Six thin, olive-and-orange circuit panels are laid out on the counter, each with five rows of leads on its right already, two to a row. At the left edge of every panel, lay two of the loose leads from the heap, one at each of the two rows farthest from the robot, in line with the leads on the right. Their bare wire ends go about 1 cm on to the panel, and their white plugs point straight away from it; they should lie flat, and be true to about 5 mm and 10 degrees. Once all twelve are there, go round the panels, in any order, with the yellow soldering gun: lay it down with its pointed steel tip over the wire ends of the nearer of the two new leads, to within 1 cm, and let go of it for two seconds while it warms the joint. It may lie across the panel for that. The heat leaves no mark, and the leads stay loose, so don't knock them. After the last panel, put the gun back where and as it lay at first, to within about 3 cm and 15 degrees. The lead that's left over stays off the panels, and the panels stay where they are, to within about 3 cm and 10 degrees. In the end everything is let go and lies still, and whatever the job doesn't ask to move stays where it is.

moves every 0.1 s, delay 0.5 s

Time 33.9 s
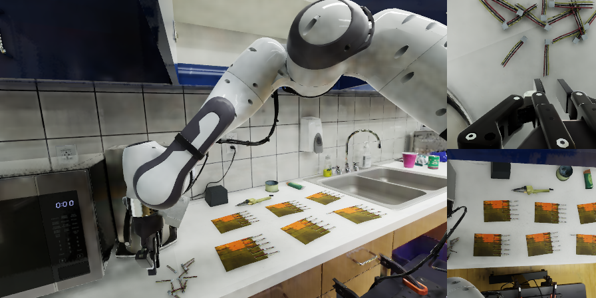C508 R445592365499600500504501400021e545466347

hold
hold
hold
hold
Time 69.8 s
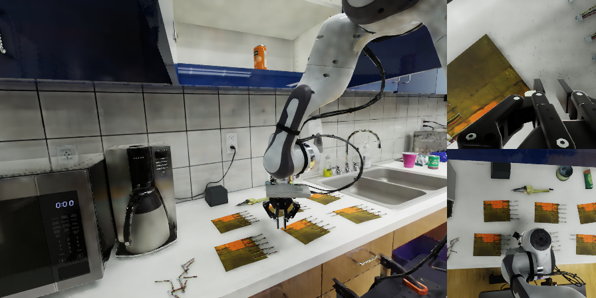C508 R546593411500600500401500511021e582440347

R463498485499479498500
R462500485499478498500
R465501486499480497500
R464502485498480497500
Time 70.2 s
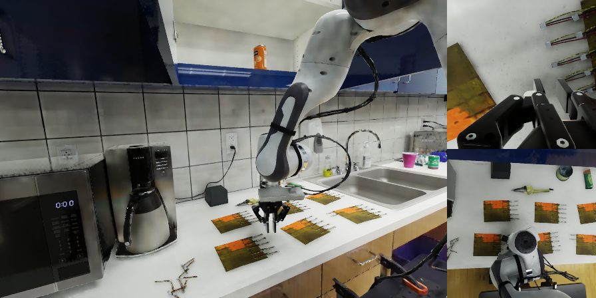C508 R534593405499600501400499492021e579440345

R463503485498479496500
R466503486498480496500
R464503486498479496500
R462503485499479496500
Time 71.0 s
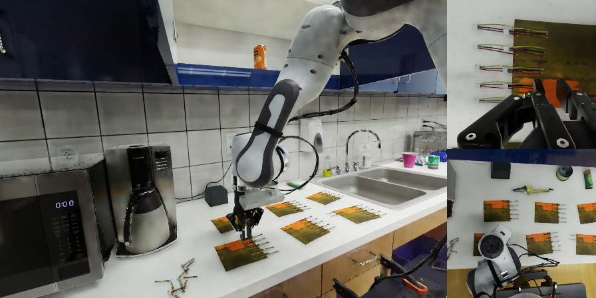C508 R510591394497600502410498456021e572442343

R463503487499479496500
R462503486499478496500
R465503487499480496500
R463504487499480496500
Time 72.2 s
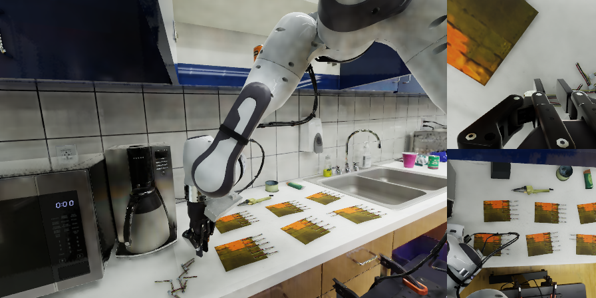C508 R475591378496600501448498414021e559450344

R465505489501481496500
R469505491501483496500
R473505493501485495500
R478504494501487495500
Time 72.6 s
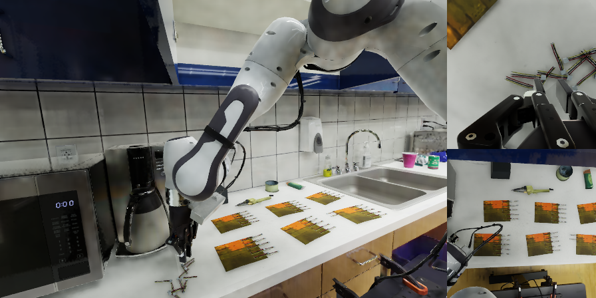C508 R464591372496600500466499406021e554454344

R483504496501489496500
R486504497501490496500
R490504498500491496500
R491503498500492496500
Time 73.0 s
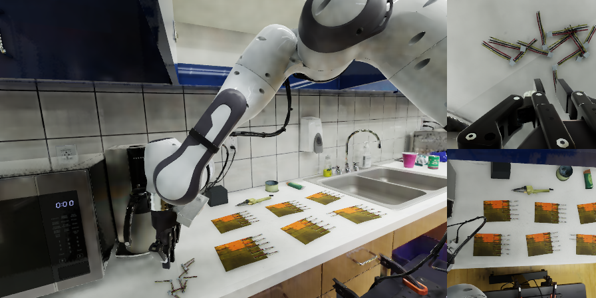C508 R453591368496600500482499402021e550459344

R492503497501492496500
R492503497501493496500
R492503496501493496500
R495503497501494496500
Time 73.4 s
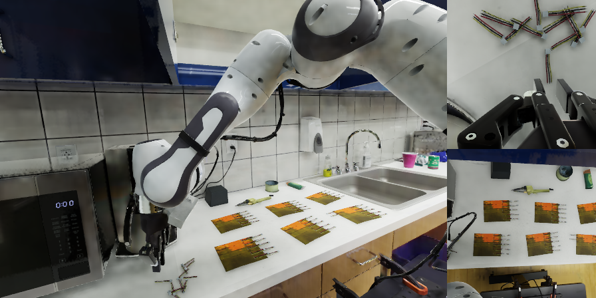C508 R447592366496600500490499400021e547462345

R498503499501495496500
R500502500501496495500
R501502500501496495500
R501502500501496496500
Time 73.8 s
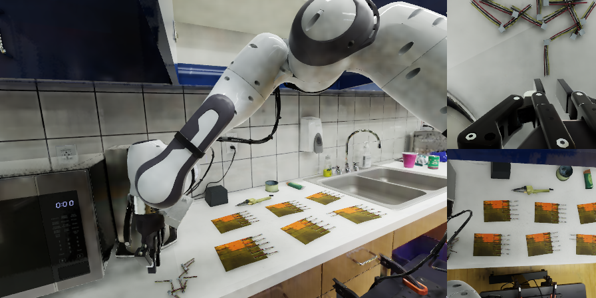C508 R445592365496600499495499400021e546464345

R501502500501496496500
R501502500501497497500
R501502500
R501501501
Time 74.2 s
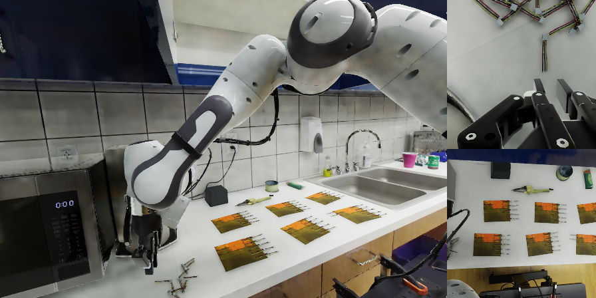C508 R443592365496600499497499400021e545465345

R501501502
R501500503
R501500502
hold
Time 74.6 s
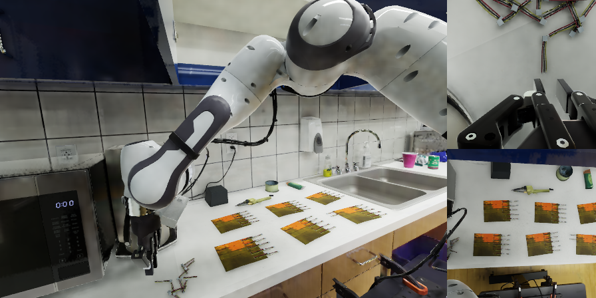C508 R443592364499600499500499400021e544466344

hold
hold
hold
R505505499
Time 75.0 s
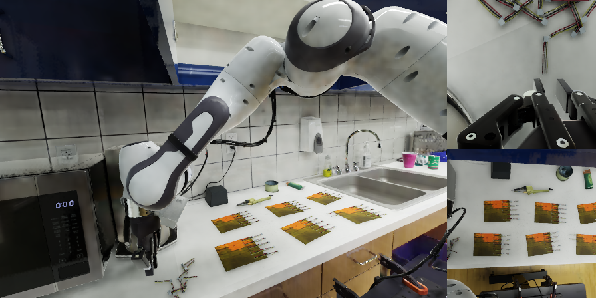C508 R443592364500600500501500400021e544467344

R511512500
R514516499
R514519499
R510517499
R506515499
R503512499
R501510499
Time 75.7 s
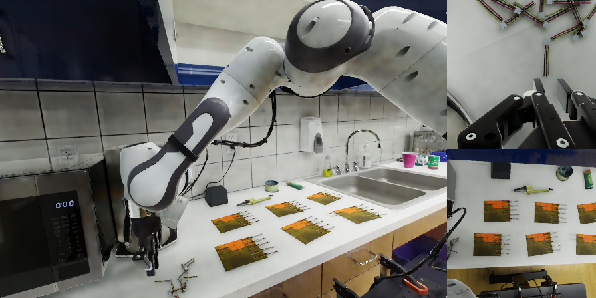C508 R445594365501600500500500400021e543467344

R500509499
R500508499
R499506499
R499504499
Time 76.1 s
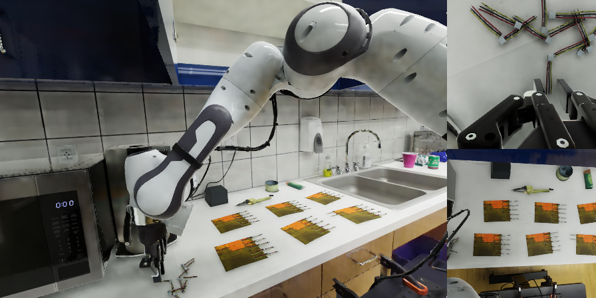C508 R448599365502600500501500400021e543468345

R499504499
R499504499
R499504499
R500504499
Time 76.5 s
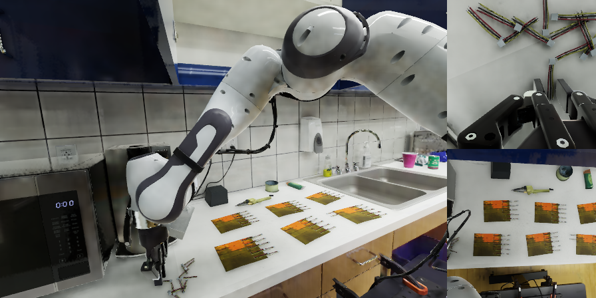C508 R449601365502600500501500400021e543469345

R501504499500501502480
R502503498500501501480
R503503498500501501482
R503504495499501500492
R503503495499501500495
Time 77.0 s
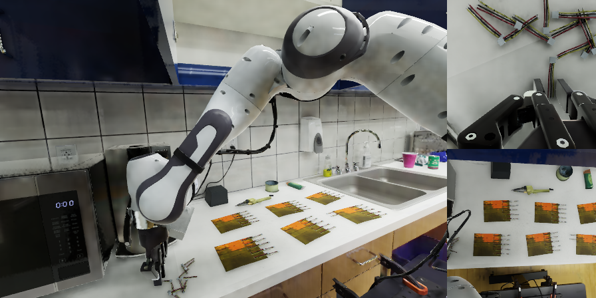C508 R448601365501600500501500400021e543469345

R503503495499501500495
R503503495499501500495
R503503495
R503503495
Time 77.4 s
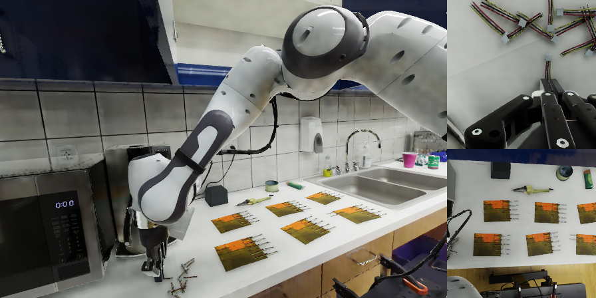C508 R447601366500600501501501400006e543468345

R503503495
R503503495
R503499495
R503495495
R503489495
R503483495
R503474495
R503466495
R504469496
R506475496
R508482496498502498495
R508487495497502497495
R507490496498502498495
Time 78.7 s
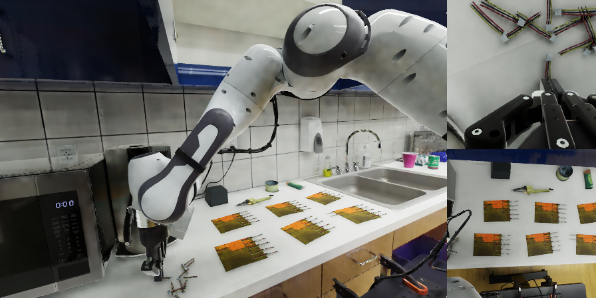C508 R447599366499600501501501400006e543468345

R504493497
R502496499
hold
hold
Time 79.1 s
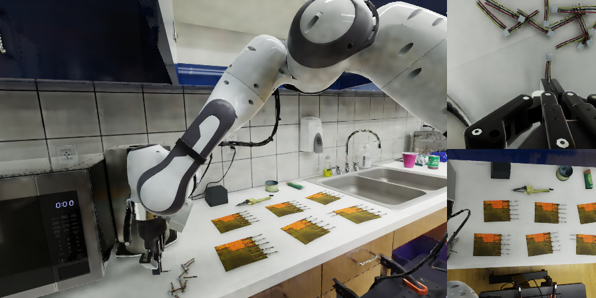C508 R447594365498600502501502400006e545465344

hold
hold
R498501500
R498501500
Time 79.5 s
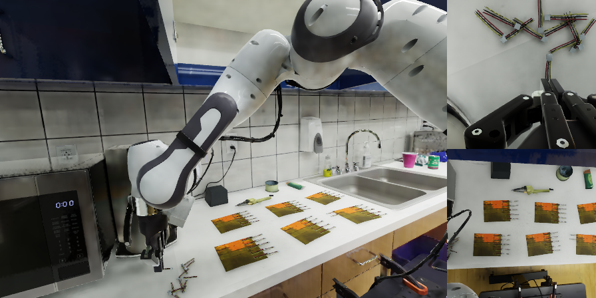C508 R449592365500600500500500400006e546463344

R498501500
R498501500
R498501500
R498501500
R506501506500503500495
R514501513500507500495
R526501521500512500495
R535500528500515500495
R537498529501515501495
R538496529501516502495
R539495528502517502495
R539495527502517502495
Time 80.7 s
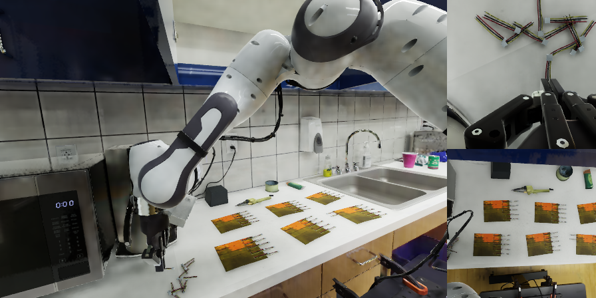C508 R450592366500600500496500400006e547462344

R540495528502517502495
R540495528502518503495
R539495528502518503495
R540495529502518502495
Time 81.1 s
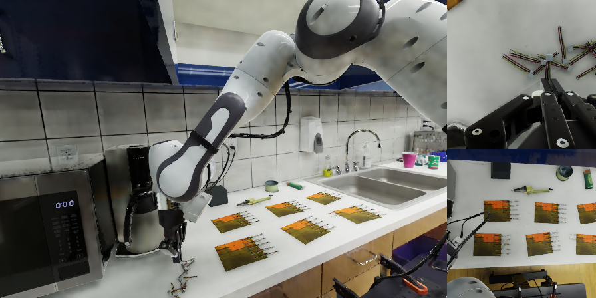C508 R459593374502600499482499402006e550460347

R540495529502518502495
R539495528502517502495
R539496529502518503495
R539496529502518503495
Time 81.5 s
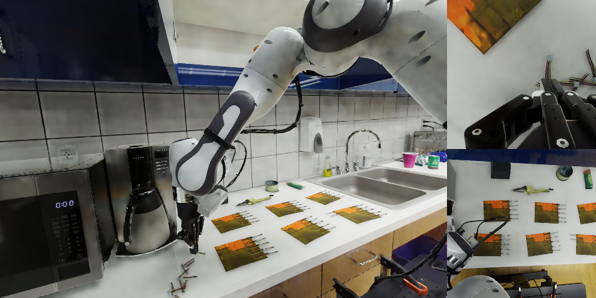C508 R470593382502600499465500406006e555456348

R538496529502518502495
R538495529502518502495
R538495529502518502495
R537495529502517502495
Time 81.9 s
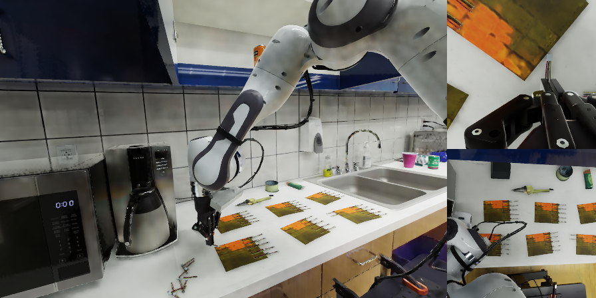C508 R483593393502600499446500416006e560453349

R538495529502517502495
R538496530503518502495
R537496530503518502495
R537496530503518502495
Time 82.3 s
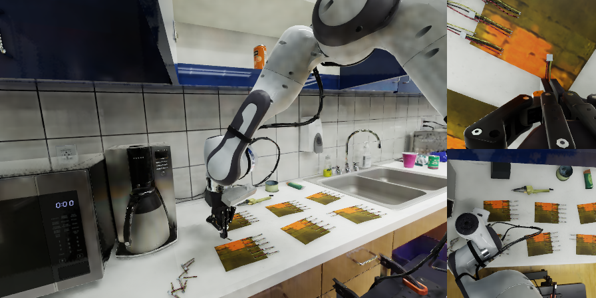C508 R494593401502600498431500428006e564451351

R537496530503518502495
R536496530503517502495
R537496530503518502495
R537496531502518502495
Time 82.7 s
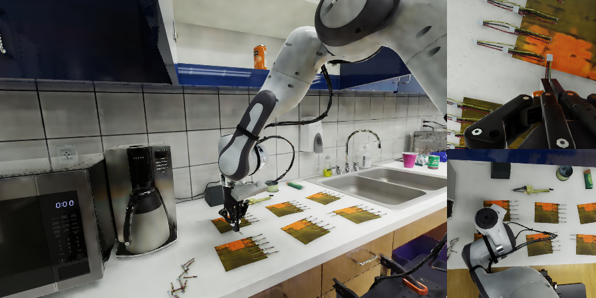C508 R506593410502600498419500441006e568449352

R537496530502518502495
R537496531503518502495
R537496532503518501495
R536496531503517501495
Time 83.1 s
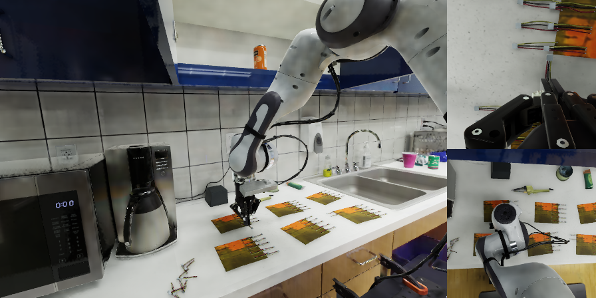C508 R517593419502600498410501457006e571449354

R535496532503517501495
R535496534503518501495
R534496535502518501495
R535497537502518501495
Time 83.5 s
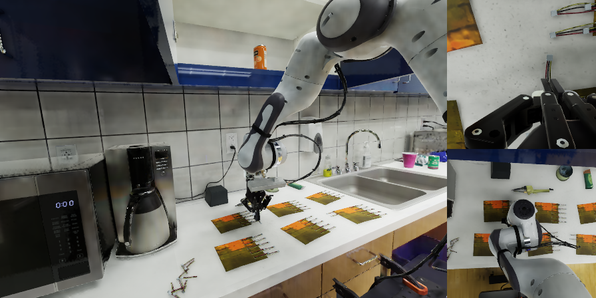C508 R529593428501600498403500475006e574448357

R536499537502518500495
R536501536501517500495
R536503536500517500495
R536504536500518500495
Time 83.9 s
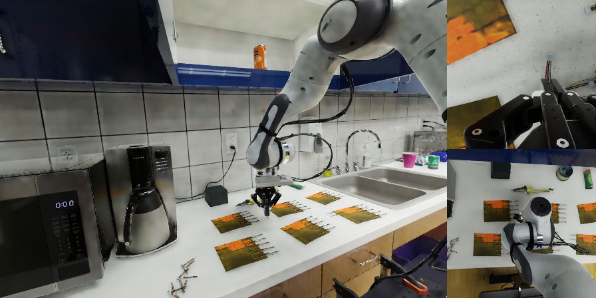C508 R540592436501600499400500493006e577448359

R535504537500518499495
R536504537500518499495
R536503537500518499495
R535503537500517499495
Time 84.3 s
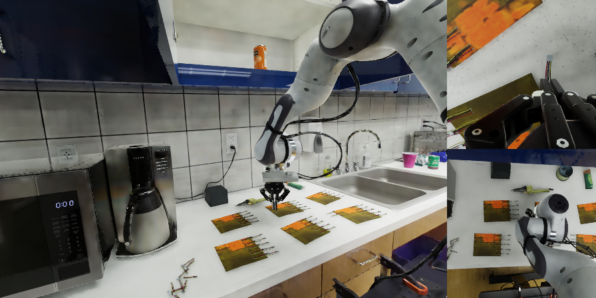C508 R551591445499600501401499512006e580449361

R536503538499517499495
R537503538499517500495
R537504538500517500495
R538504538500518499495
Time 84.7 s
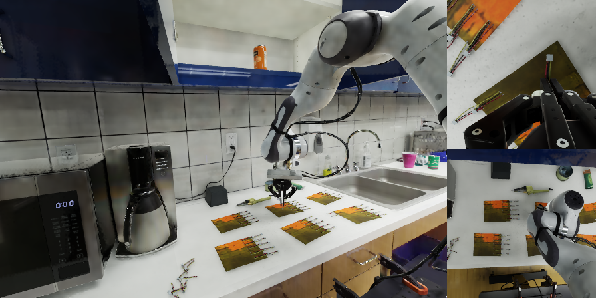C508 R562591453499600501405499530006e583451365

R538504538500518499495
R536504538500517499495
R537504539500517499495
R538504539499518499495
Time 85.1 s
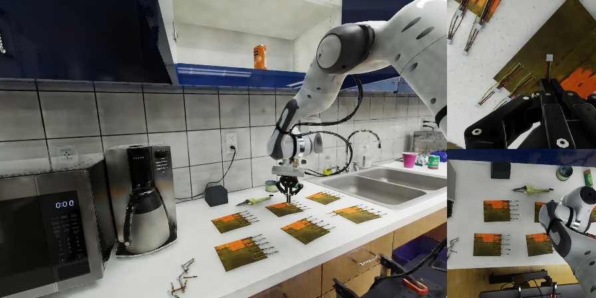C508 R573591462499600500412499547006e585454369

R538504539499517499495
R537506539500517499495
R533508536500515499495
R529510532500513499495
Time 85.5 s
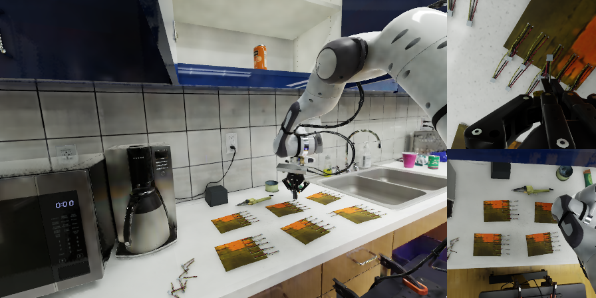C508 R584591471499600501422499563006e587459373

R522510527500510499495
R517512523500509499495
R513512520500507499495
R511512517500506499495
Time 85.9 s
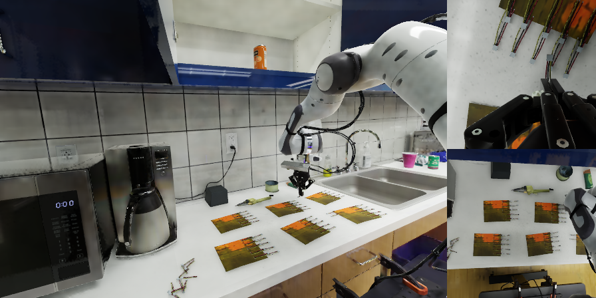C508 R595591480499600500435499576006e590464378

R510511515500505499495
R509509513500504499495
R507509511
R506510510
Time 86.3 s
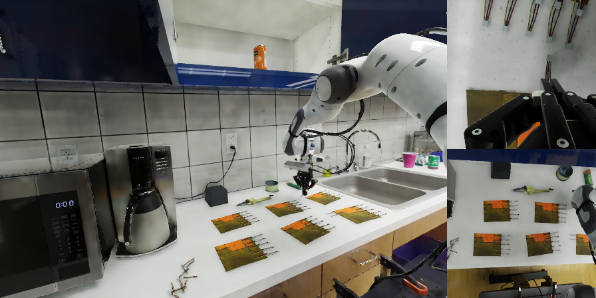C508 R602593485499600500444499583006e592469382

R505511509
R504509508
R504507508
R504504508
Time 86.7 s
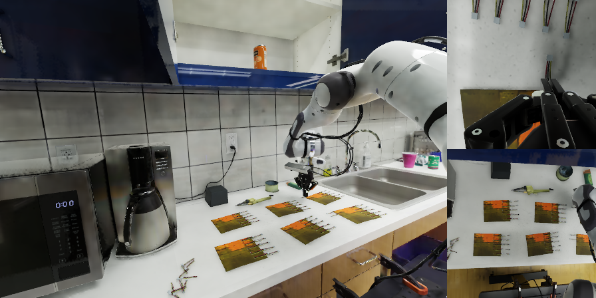C508 R604596487499600500448499585006e593472384

R504502508
R504501508
R504501508
R503502507
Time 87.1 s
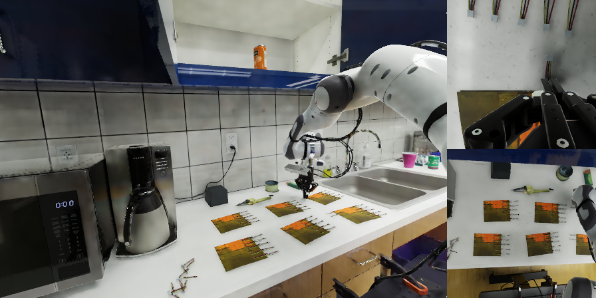C508 R604599488499600500449500586006e593474385

R502502505
R501502502
hold
hold
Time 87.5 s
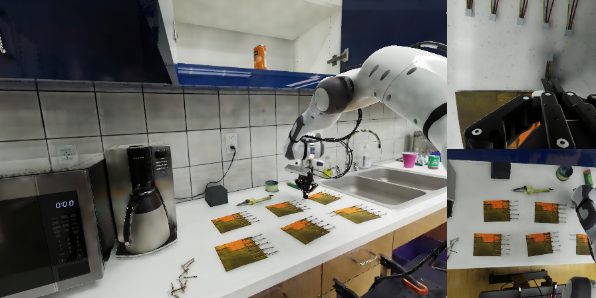C508 R604599488500600500449500586006e593475385

hold
hold
R500499499500500500514
R500499499500500500512
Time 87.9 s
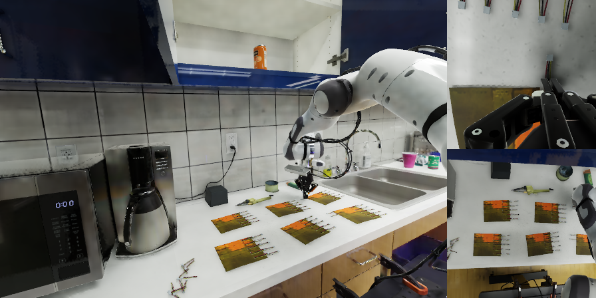C508 R605600490500600501449499586006e593477386

R500499499500500500512
hold
hold
hold
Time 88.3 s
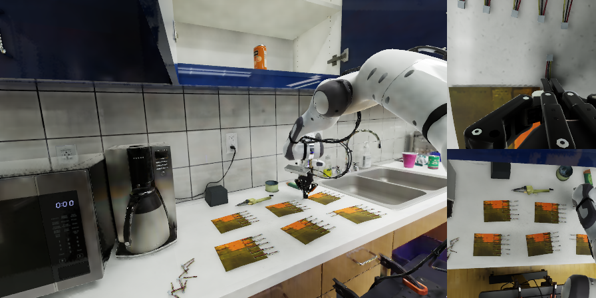C508 R605600490500600501449500586006e593477386

hold
hold
hold
hold
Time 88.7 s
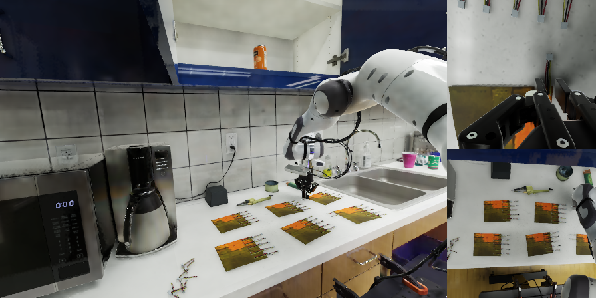C508 R605600490500600501449500586018e593477386

hold
R498491497500499500500
R496482496500497500500
R485477487500492500500
R475475477499488500500
R472478472499487500500
R469484465499485499500
R468489462500484499500
R469493463501484499500
R467495464502483499500
R466495464502482499500
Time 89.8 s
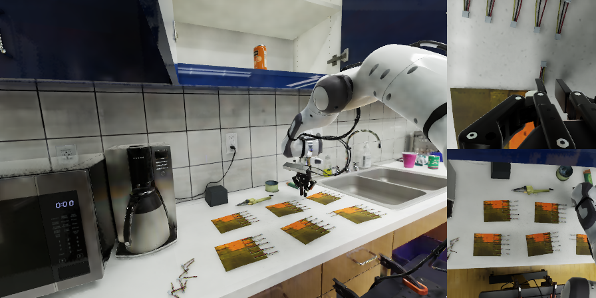C508 R601595489499600501444499583018e591473384

R466495465503483499500
R466494465503483500500
R465494465503482500500
R467494467503482500500
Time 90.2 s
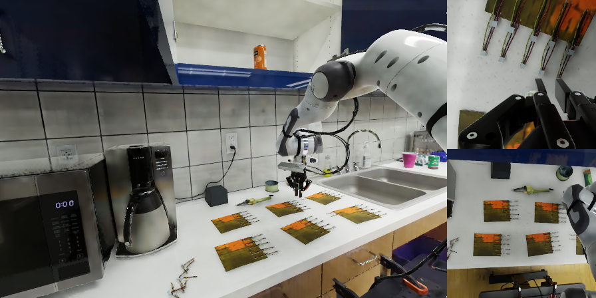C508 R590593480499600498434501575018e587466379

R466493467503482500500
R466493467503482500500
R467494468504483500500
R466494468504483500500
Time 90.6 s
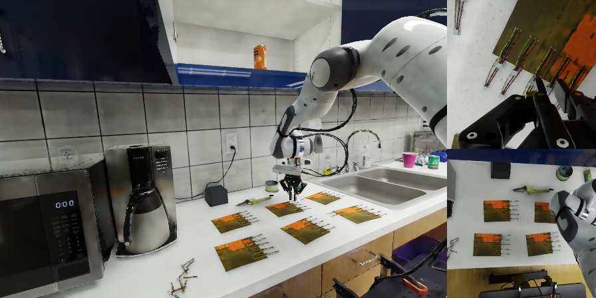C508 R579594470500600498424501565018e584461374

R466494467504482500500
R466494468504482500500
R466493469504482500500
R465493469504482500500
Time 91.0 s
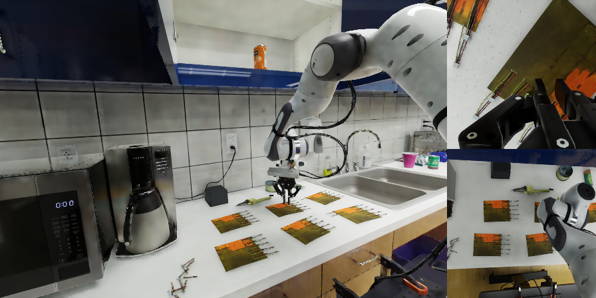C508 R568593461500600497415501552018e581457370

R467493470503483500500
R466494470503482500500
R465494470504482501500
R466494471504482501500
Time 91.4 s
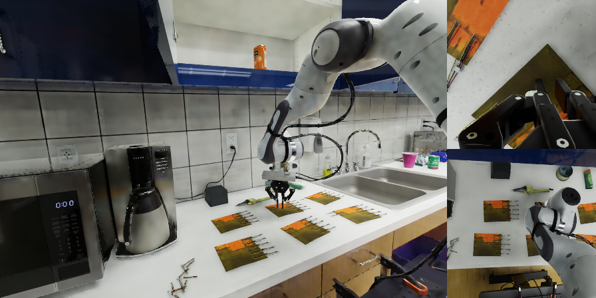C508 R559594452500600497409501541018e579454366

R466494470504482501500
R465494470504482501500
R466494472504482501500
R477494481504467501500
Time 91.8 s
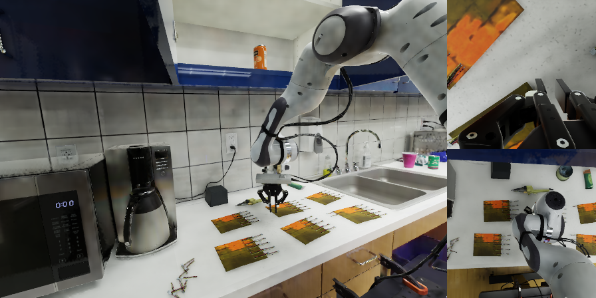C508 R547593442501600497403501525018e576451361

R488494490503451501500
R498494498503439502500
R502494502503434503500
R503494503503432503500
